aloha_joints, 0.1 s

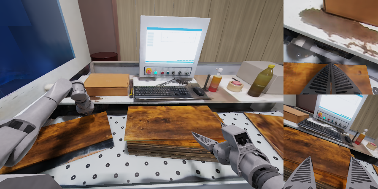R joints -155 6 6 -167 -21 -24 16, 118 -274 220, 92 -3 -38, 10 -94 33, 119. L joints 48 36 20 -71 -90 55 59, 434 406 46, 46 21 -86, 42 -91 0, 0. Base. Camera -225 23 615, 85 -1 -52, -1 -100 0
[0.838, 0.628, 0.355, -1.246, -1.563, 0.967, 1.022, 0.00, -2.706, 0.102, 0.107, -2.915, -0.367, -0.426, 0.277, 0.99, 0.000, 0.000, 0.000]

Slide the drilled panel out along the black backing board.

[0.842, 0.624, 0.358, -1.246, -1.558, 0.960, 1.019, 0.00, -2.706, 0.102, 0.107, -2.915, -0.367, -0.426, 0.277, 0.99, 0.000, 0.000, 0.000]
